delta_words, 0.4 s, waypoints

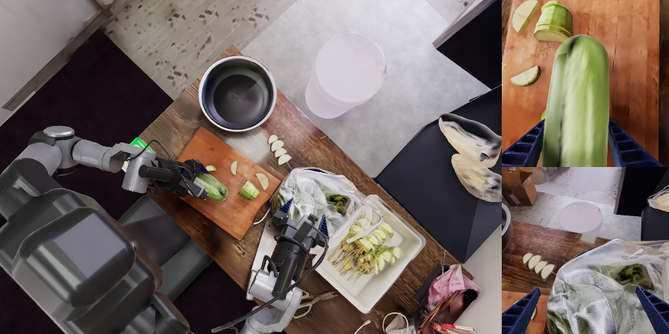R 165 1093 -57, 38 57 73, 88 1 -47, 103. L -164 1251 27, 55 82 -14, -49 18 -85, 64. Camera 1325, 0 100 6, 100 0 0

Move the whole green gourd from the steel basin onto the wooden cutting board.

L left 7 down 13 near 17 cw 1 close 18
